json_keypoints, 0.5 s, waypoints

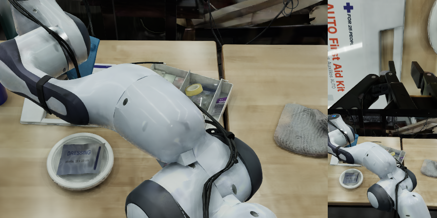R 731 189 62, 0 1 -100, -90 45 0, 30. Camera -16 208 900, 60 -23 -77, -37 -93 -1
{"arm": {"points": [730.8, 188.3, 181.7, 753.5, 177.8, 61.7, 708.9, 200.0, 61.7]}}

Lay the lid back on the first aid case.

{"arm": {"points": [730.7, 190.5, 134.5, 752.8, 179.7, 14.5, 708.2, 201.1, 14.6]}}
